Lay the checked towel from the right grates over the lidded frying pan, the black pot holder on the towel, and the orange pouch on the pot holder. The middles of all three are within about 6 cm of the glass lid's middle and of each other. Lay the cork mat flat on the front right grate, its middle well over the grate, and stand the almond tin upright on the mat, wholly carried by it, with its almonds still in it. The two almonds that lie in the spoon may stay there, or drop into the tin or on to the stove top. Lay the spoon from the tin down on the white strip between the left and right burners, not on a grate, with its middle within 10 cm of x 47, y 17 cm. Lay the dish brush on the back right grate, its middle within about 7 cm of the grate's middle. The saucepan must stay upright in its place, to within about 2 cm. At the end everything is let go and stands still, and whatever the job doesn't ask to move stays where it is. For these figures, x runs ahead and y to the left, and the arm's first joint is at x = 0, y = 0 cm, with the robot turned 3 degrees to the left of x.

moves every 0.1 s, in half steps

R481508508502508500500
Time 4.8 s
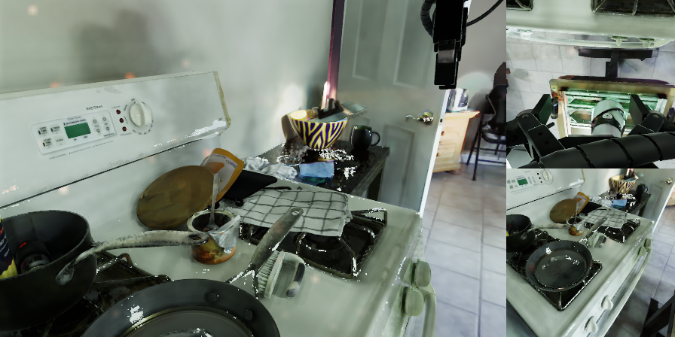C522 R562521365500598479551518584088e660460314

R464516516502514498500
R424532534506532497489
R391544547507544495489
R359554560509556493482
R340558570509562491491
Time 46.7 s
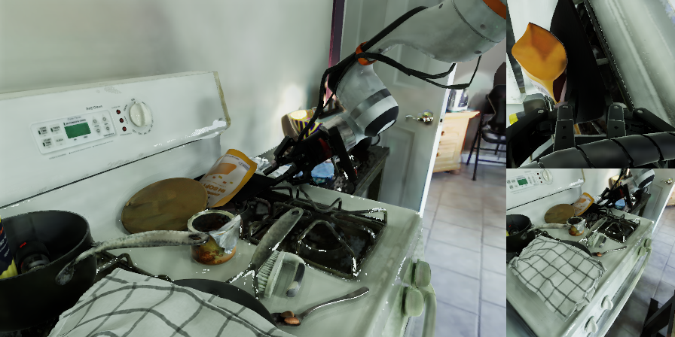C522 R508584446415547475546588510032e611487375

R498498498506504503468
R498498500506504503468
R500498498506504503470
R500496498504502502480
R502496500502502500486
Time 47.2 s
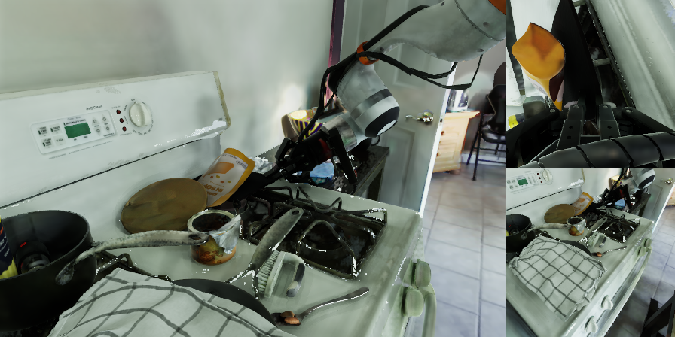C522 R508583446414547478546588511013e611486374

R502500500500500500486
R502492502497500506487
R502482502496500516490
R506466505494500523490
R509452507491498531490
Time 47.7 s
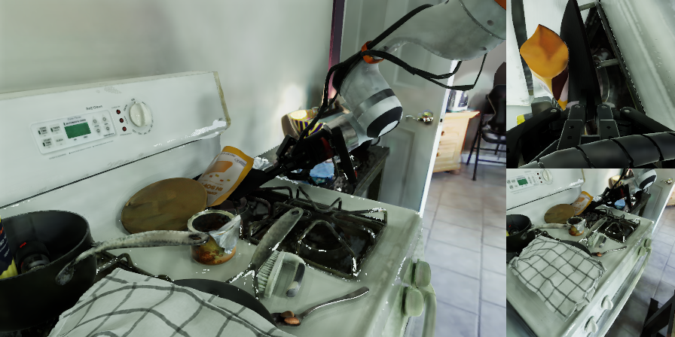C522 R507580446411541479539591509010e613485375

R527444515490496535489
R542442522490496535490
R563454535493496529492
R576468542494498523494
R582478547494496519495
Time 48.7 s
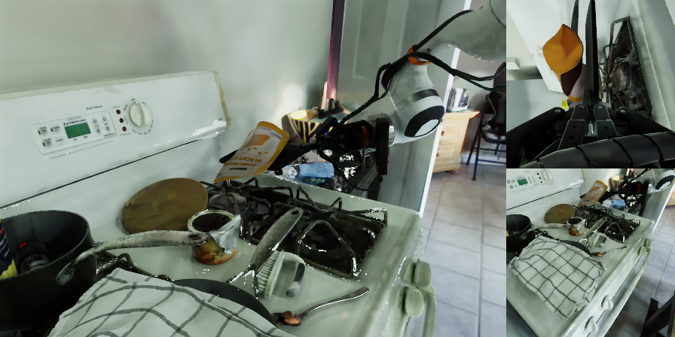C522 R529566455404513477513599503004e626485380

R531408453492474523495
R530398443492474523495
R530408449494476517495
R529426455495480514495
R522450466495484508495
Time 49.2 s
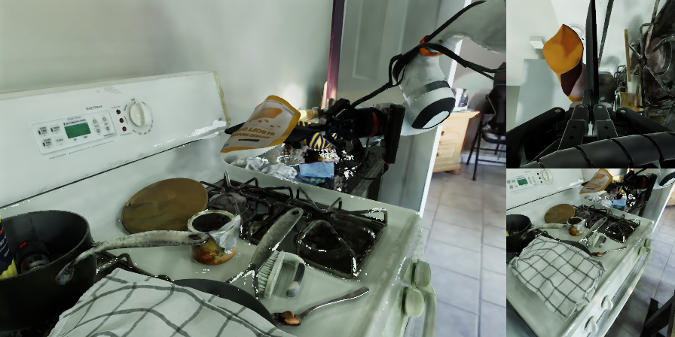C522 R533552448406500467500600502004e628483379

R517470476494488503495
R514482481494490501495
R512486485494490501495
R513486487494490501495
R513486489496492502495
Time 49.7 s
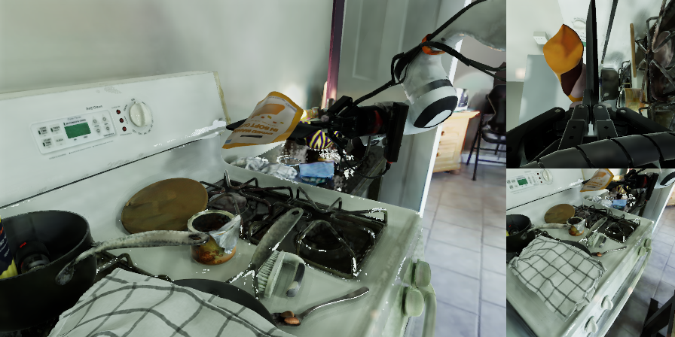C522 R533550446406499465498600501004e629482378

R511488493496494500495
R506490499
R502494500
R498496502
hold
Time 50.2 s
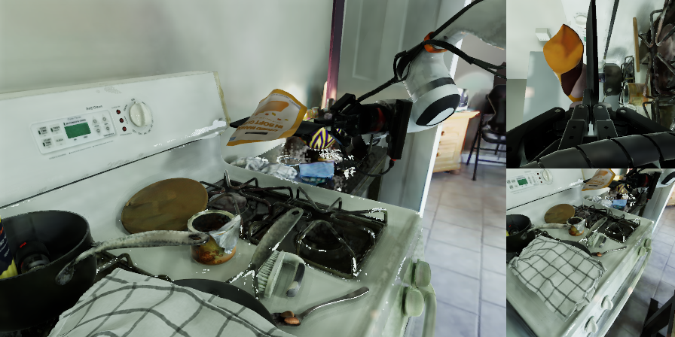C522 R535549445407498463499600499004e629482378

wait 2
R498504502
R498504502
R498504502
R498504502
R498504502
R498504502
R502504480
R504504460500498500495
R513502415500496498495
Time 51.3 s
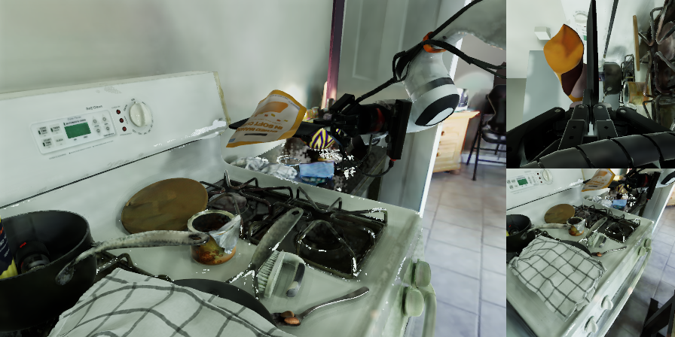C522 R534549444408498462499600498004e629481377

R519498373502494498495
R527494338504494498495
R533488316504496498495
R537486305506496497495
R539486301506498497495
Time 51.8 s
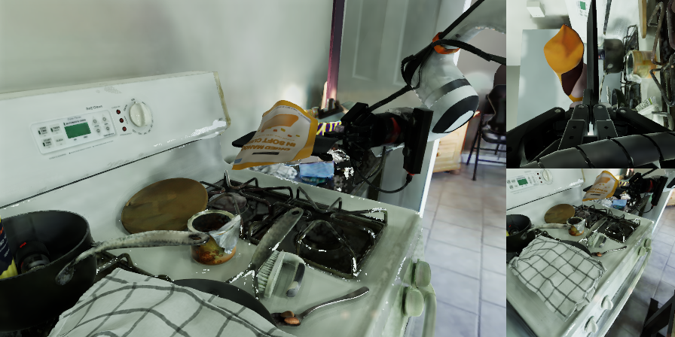C522 R537550418410499456500600498004e630472365

R539488299506498497495
R539490299506498497495
R535492301506498497495
R533494304508500497495
R518496307508500497495
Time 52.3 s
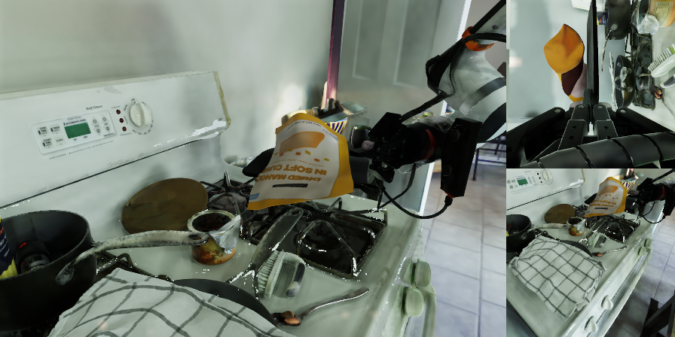C522 R541548384414499450501600497004e634462344

R506496310508504497495
R485498317508506497495
R471502320508508497495
R456504326510510497495
R447506334510510497495
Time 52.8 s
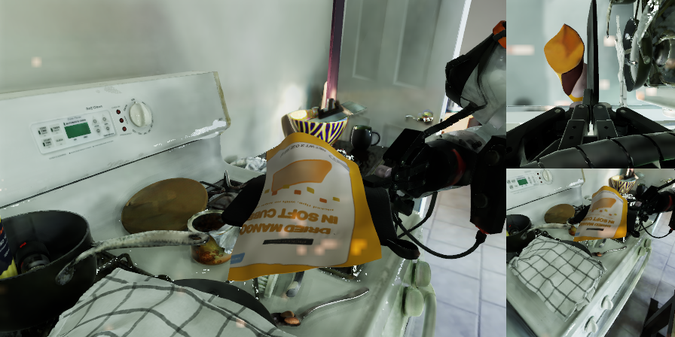C522 R535547350415499447501600497004e638458322

R444508343511510495495
R445510351509510495495
R453510372508510497495
R461512391506510497495
R470528420506510497495
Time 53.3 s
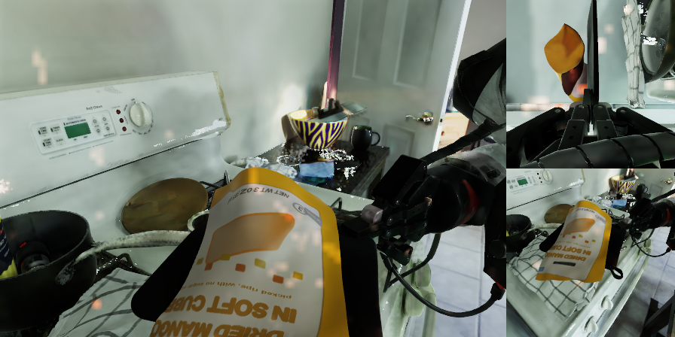C522 R522546322415500447501600499004e643459308

R476544441504510496495
R486570464506510497495
R490590481504510496495
R486596503504510496495
R478592516504510498495
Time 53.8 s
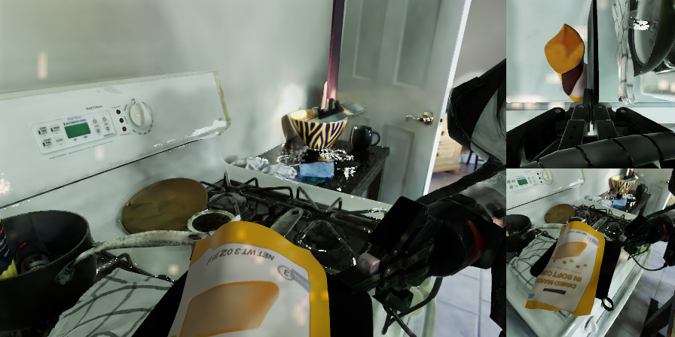C522 R519555313415502448502600500004e639459312

R462570532504508498495
R449550547502508498495
R442536558502508498495
R441532562504506498495
R450536555506504497495
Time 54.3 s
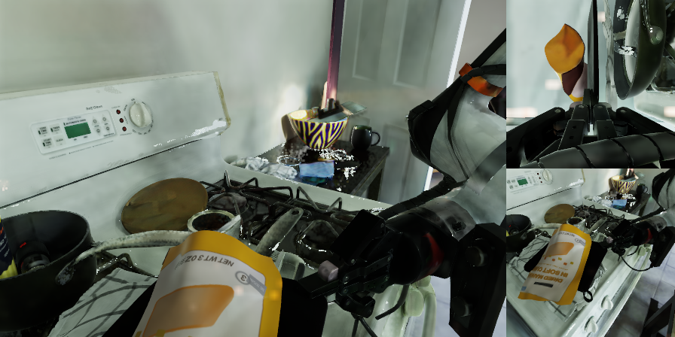C522 R511560320413500450501600499004e628460325

R459540550507502495495
R474546535509502493495
R487552525509502493495
R498544516509502493495
R505536511509502495495
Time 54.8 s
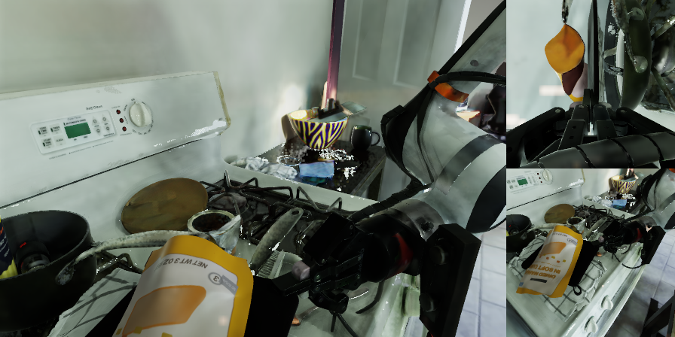C522 R506564324413503451503600499004e622461332

R507526511506500497540
R507522511506500497540
R507520511506502497540
R509522509506502497536
R509524507506502497527
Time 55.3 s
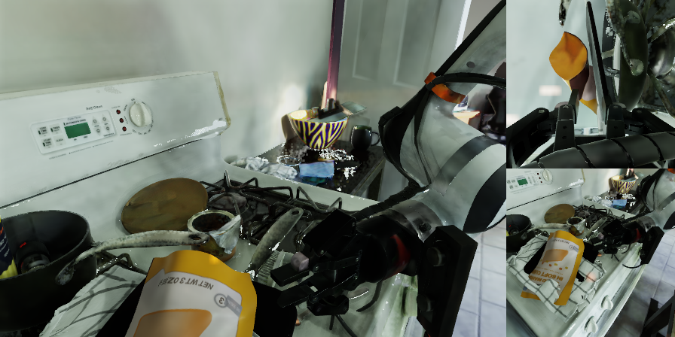C522 R506565325413503451504600501035e622462333

R508520505504500496519
R508514501502500498510
R504506500
hold
hold
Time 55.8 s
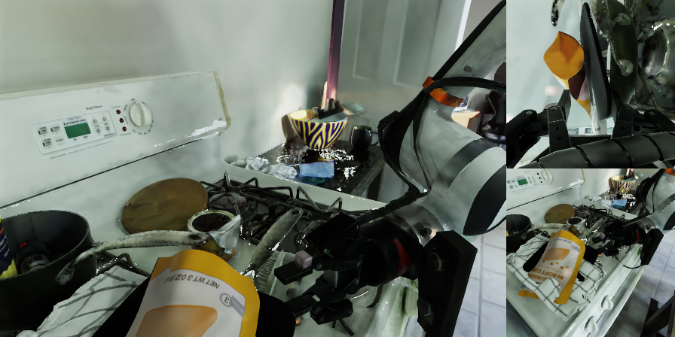C522 R506567325413505451504600502049e621462334

hold
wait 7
R519496508502500496500
R538496518505500494500
R559492536507500491500
R573486550507502487500
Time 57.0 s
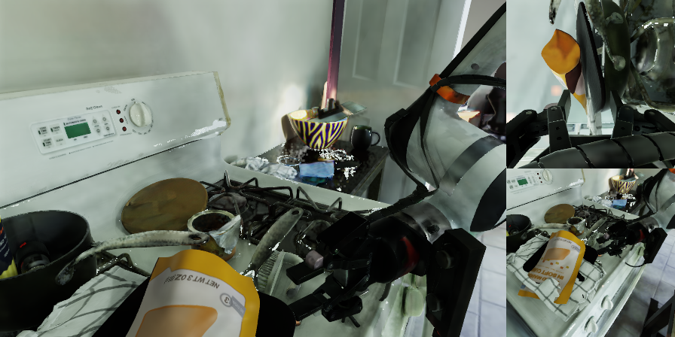C522 R511568328414508450507600505049e624461332

R568472565507502487500
R559462573507502487500
R552448596510500485500
R550438618512500485500
R544434639514500483500
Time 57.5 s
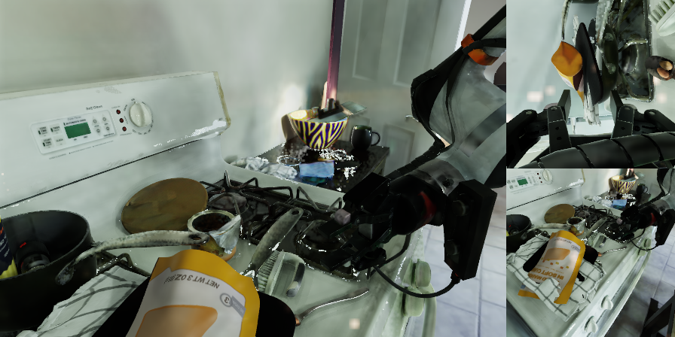C522 R522563345415519451515598512049e633459325

R532432654514500483500
R507444660514500481500
R485458663514500481500
R451480660514498481500
R425500657512498481500
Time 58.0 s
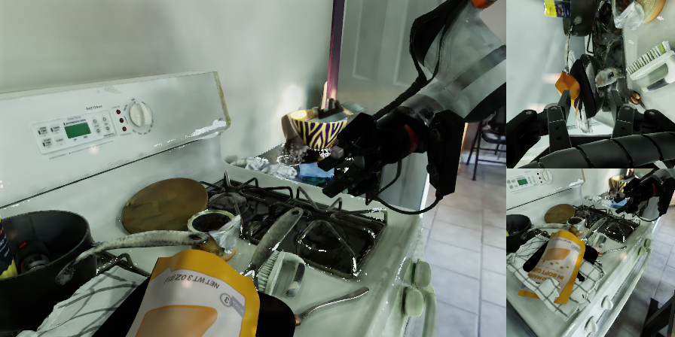C522 R525553374418535455525593525049e635459327

R401522657510496481492
R385536659508496483492
R374542664506496483491
R366544663506496483500
R364544663508496483495
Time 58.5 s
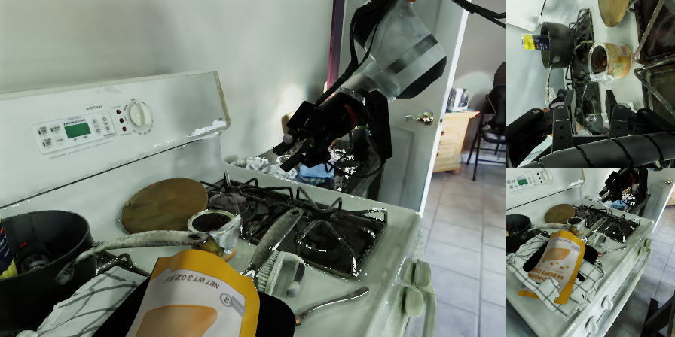C522 R507556405424550458537586536038e622467350

R362544663508496485500
R367542659508498485494
R371542657508498485500
R381544638507500487495
R387544621505500488500
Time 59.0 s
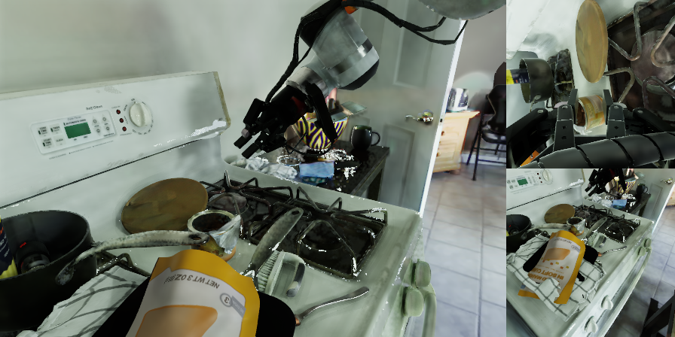C522 R491560429429559462544579542031e610481367

R390556589503498490500
R391568565501498492500
R397580527499498494500
R403588502
R420578492
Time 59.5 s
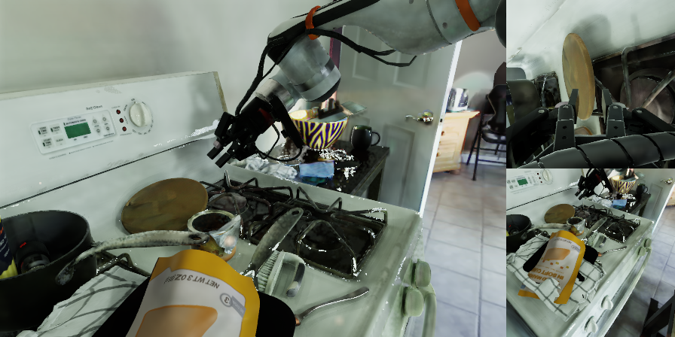C522 R475571436431563463546577545031e599497376

R437564491
R456540497
R472524503
R481514504
R487514505
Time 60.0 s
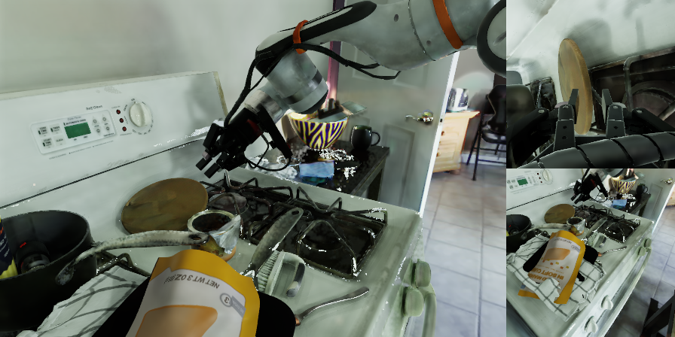C522 R470575436431563463546577545031e595503377

R488516501
R488518499
R490518499
R492514497
R494506499
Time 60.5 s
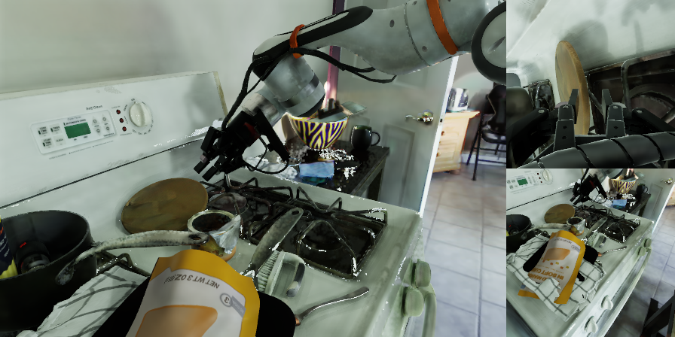C522 R468578435432563463547577544031e594505377

hold
R502496500
R504494500
R504496498
R504498496
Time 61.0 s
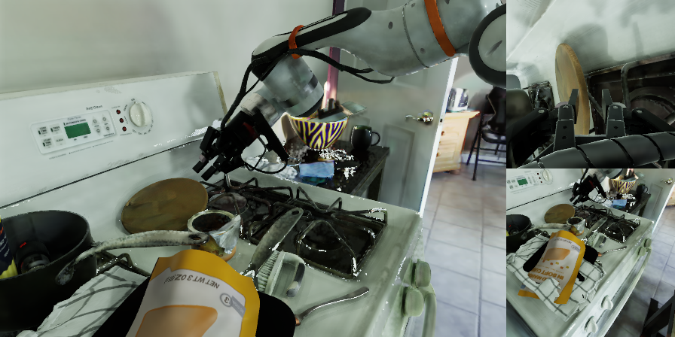C522 R468577436432563463547577544031e593506377

R505498494
R505498494
R505498494
R504498496
R504498496
R504498498
R504498498
R493506491
R481512486
R468520479
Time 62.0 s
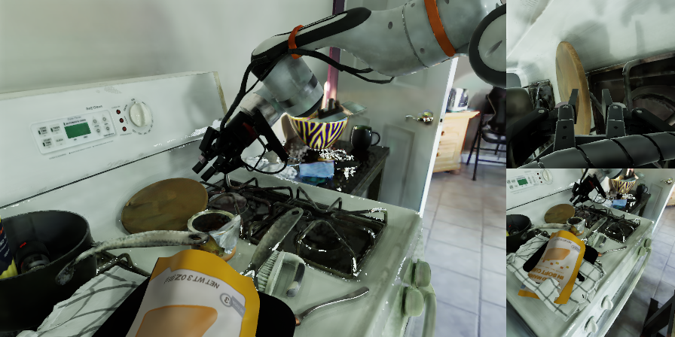C522 R468578435432563462547577544031e593506377

R458526476
R456526479
R457524489
R460518500
R461516504504504502500
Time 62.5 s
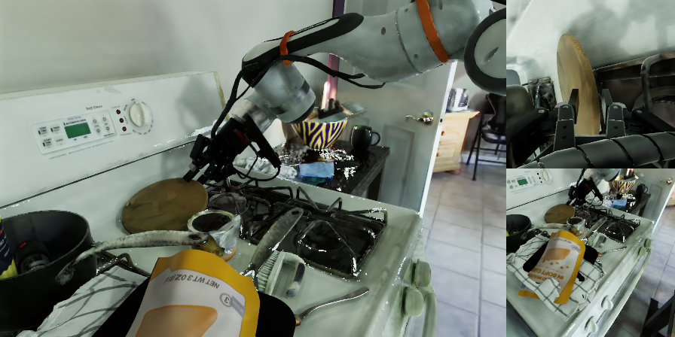C522 R463580429434563460547577544031e591508376

R467512509504504502500
R472510513504506502500
R476508514504506502500
R478508514504506502500
R480508514504504502500
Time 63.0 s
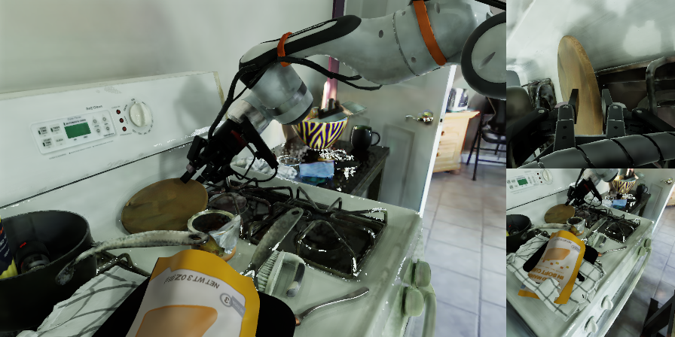C522 R462581429434563460547577544031e590509375

R480508514504504502500
R483508510504504502469
R485508506502504502469
R492504503500502502471
R496500502500500502480
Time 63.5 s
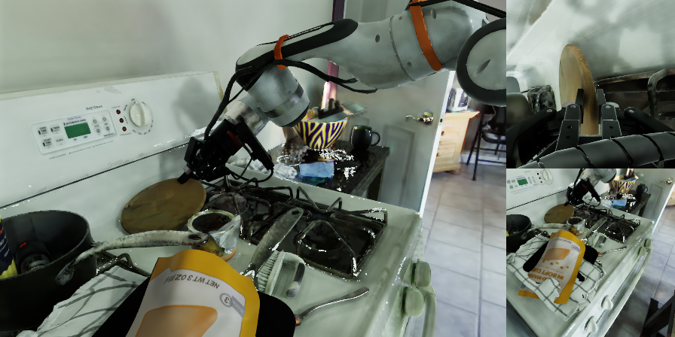C522 R459581430432563463547577544018e589511376

R502506502500500500482
R504506500500500500482
R508502505494504501482
R513496509486508503490
R518488516477512506490
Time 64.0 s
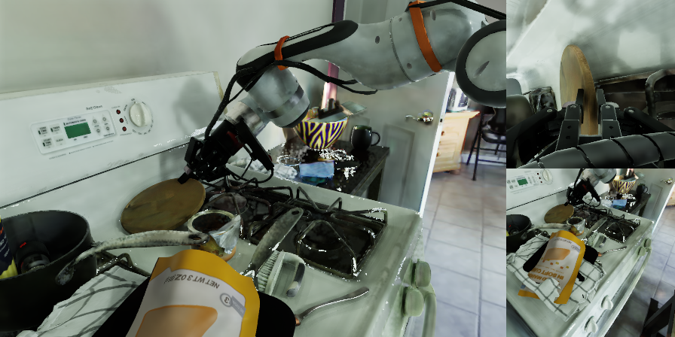C522 R459581431431562462548578541017e589512376

R522480522473514509490
R528466521468512515490
R533456515467508523490
R539446510467504531484
R544438505470500539486
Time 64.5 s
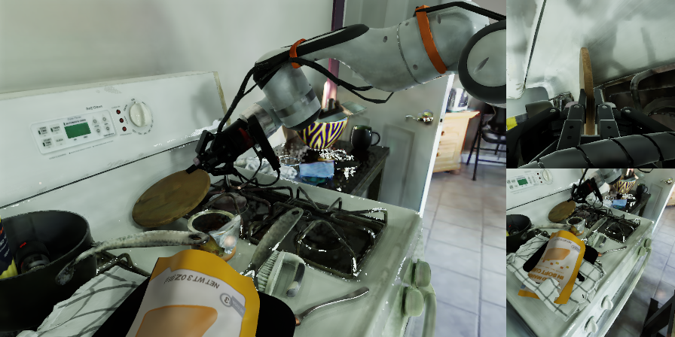C522 R463577437422548460542588523012e594513381

R557438494474494539487
R570440483476488538489
R590442469481482532489
R607442461483476528489
R626442453485472525490
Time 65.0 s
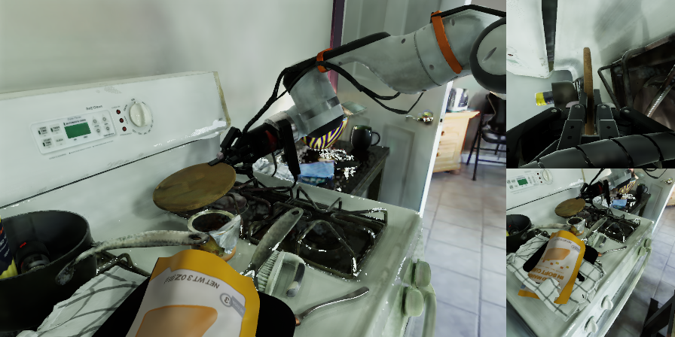C522 R477573438419528449525596514011e604512387

R640438448485470525490
R636438448486472523490
R626440447488474521490
R598448450492480517490
R573454453495484514490
